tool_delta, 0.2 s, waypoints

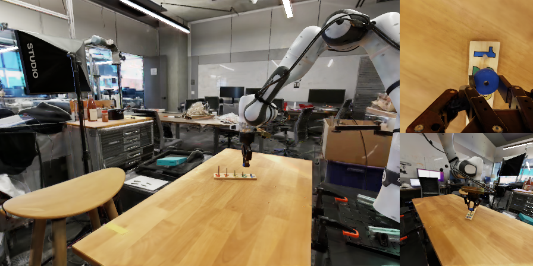R 239 356 984, 2 100 0, 0 0 -100, 37. Camera 432, 0 20 98, 100 -1 0

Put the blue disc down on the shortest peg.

R519507498499498500463
